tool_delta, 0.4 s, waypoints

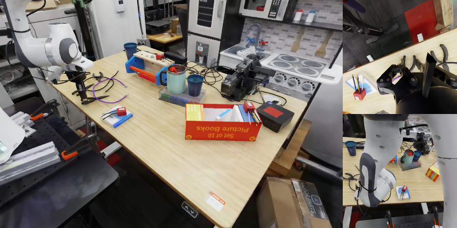R -421 519 762, 0 100 0, -43 -1 90, 46. Camera 533, -1 63 78, 100 1 0

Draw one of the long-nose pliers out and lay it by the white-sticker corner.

R551499493500500501459
